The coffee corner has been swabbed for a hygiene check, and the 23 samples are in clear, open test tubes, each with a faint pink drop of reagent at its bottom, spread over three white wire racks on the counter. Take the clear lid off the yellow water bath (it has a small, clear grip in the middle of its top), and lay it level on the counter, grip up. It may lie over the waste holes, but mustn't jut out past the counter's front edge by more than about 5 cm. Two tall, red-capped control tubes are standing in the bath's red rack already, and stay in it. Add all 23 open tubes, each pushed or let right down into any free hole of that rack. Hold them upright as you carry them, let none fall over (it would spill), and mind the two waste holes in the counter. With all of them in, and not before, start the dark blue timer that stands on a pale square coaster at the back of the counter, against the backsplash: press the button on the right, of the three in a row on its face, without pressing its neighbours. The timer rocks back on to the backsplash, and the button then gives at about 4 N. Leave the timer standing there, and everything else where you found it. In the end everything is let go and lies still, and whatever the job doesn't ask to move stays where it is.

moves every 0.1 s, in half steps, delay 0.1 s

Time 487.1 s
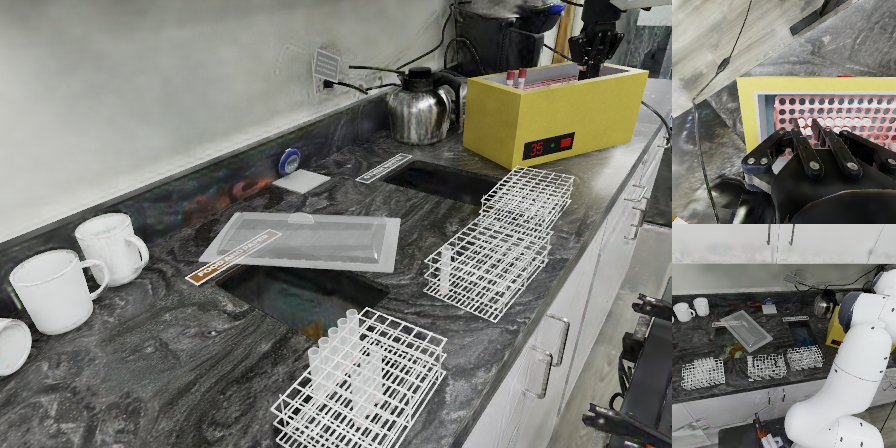C530 R637568522500600500407500462026e629475405

R504498502
hold
hold
hold
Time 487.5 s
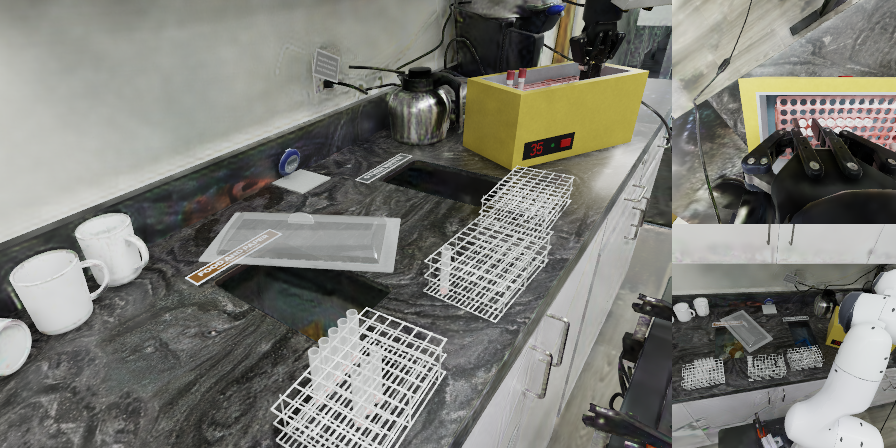C530 R637568522500600500407500462026e630474405

hold
R500472500
R500446500
R485404481
R471372460
R438392416500494498500
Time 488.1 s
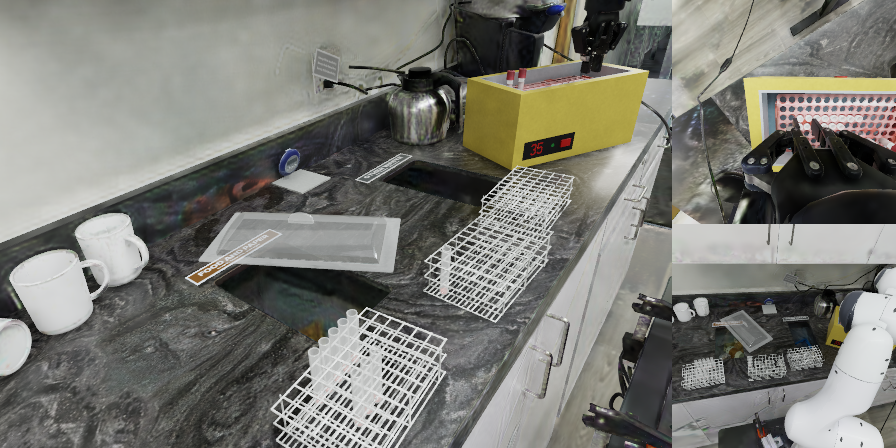C530 R637561522500600500408500461026e630472402

R409424378500492498500
R388464346498490498500
R381490326498490500500
R382502322500492502500
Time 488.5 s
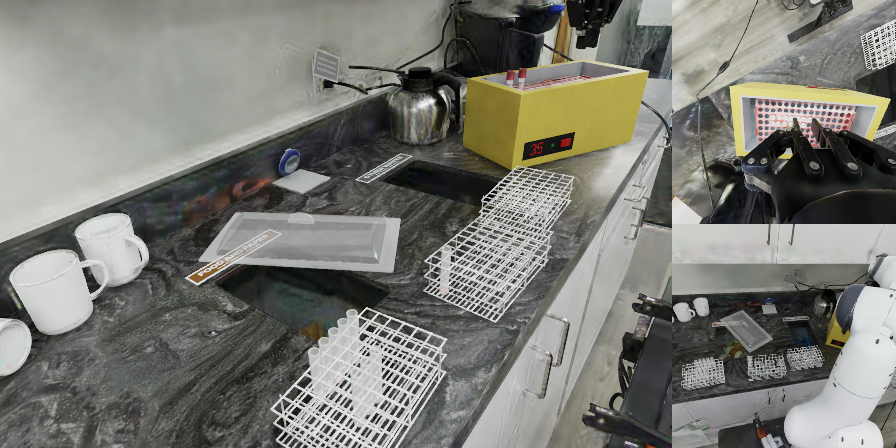C530 R624548507501600500411501455026e631463389

R386504322502492502500
R392508319502492504500
R396510321504490504500
R403518323504488504500
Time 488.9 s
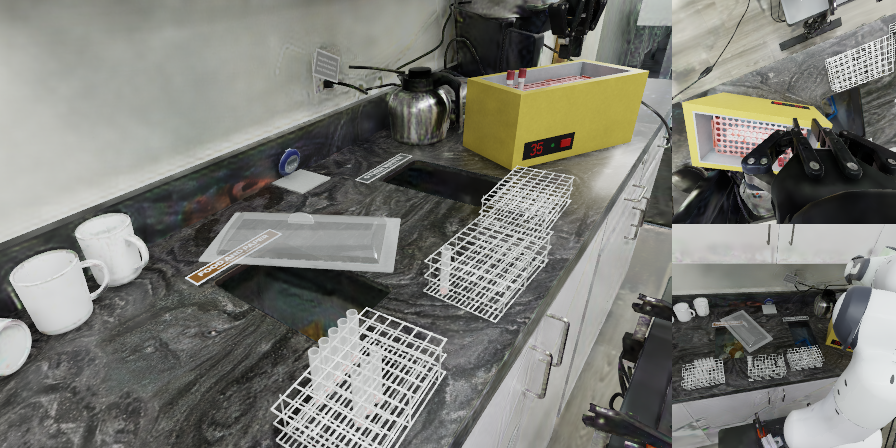C530 R606547483502600498415500447026e637455371

R407524322504486504500
R409530324504486504500
R409534328504486502500
R407536332504486502500
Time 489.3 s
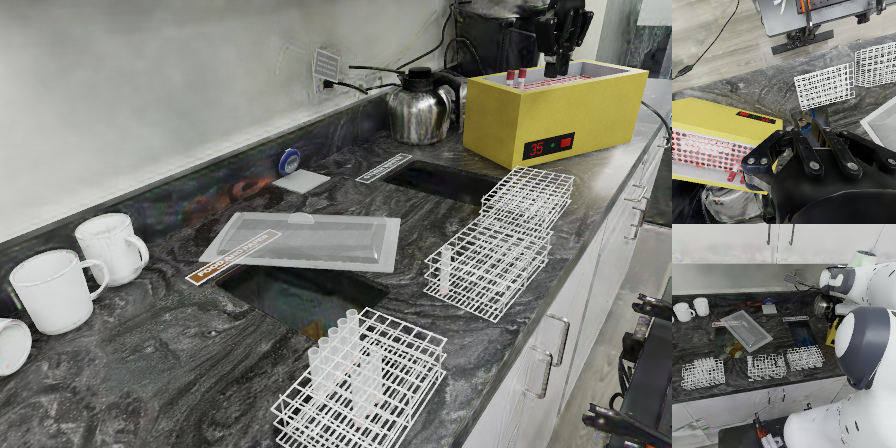C530 R590550457501600498421500438026e645452356

R404536339504486504500
R400534343504488504500
R396534345502490504500
R390534348500494504500
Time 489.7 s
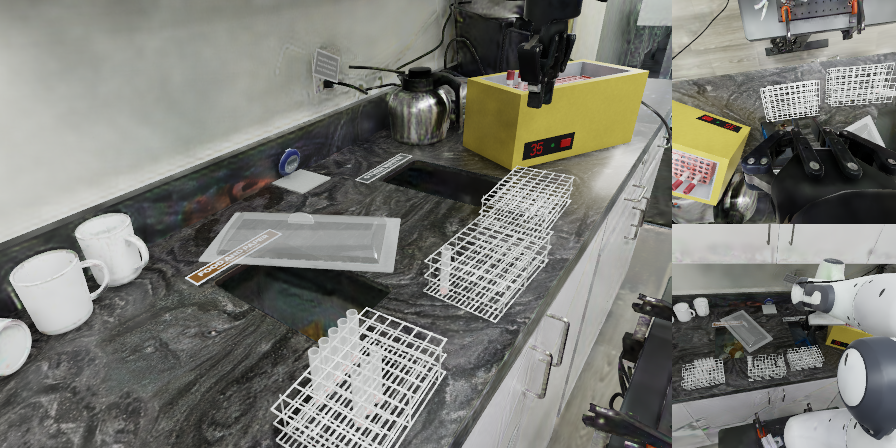C530 R575555432503600500429502430026e650452347

R384534348500498506500
R379534353498500506500
R377534355498502506500
R373534361496502504500
